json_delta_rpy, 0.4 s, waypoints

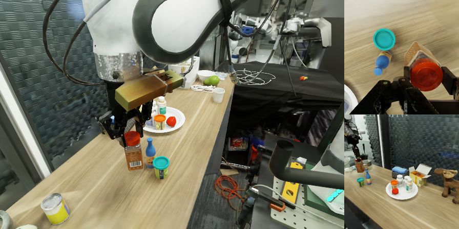R 519 321 178, 1 -3 -100, 23 97 -3, 44. Camera 246 588 470, 43 -74 -52, -86 -50 0

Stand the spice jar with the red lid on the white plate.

{"arm": {"position": {"x": 11.9, "y": -54.6, "z": 54.8}, "rotation": {"roll": 1.2, "pitch": 0.6, "yaw": 2.4}, "grip": 0.05}}
